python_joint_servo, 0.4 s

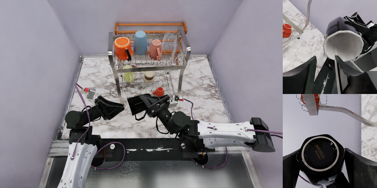R joints 79 61 36 30 47 81, 166 23 308, 85 52 3, 7 -6 -100, 77. L joints -4 19 20 18 58 -58, 144 138 285, 46 -88 15, -70 -25 67, 37. Camera -113 42 855, 49 -1 -87, -1 -100 0
right.servo_j([1.375, 1.072, 0.622, 0.528, 0.816, 1.418])
right.gripper.move(0.077)
left.servo_j([-0.069, 0.337, 0.343, 0.308, 1.009, -1.011])
left.gripper.move(0.037)

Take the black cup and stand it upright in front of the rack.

right.servo_j([1.390, 1.055, 0.621, 0.543, 0.839, 1.427])
right.gripper.move(0.036)
left.servo_j([-0.071, 0.336, 0.362, 0.326, 1.005, -1.024])
left.gripper.move(0.036)
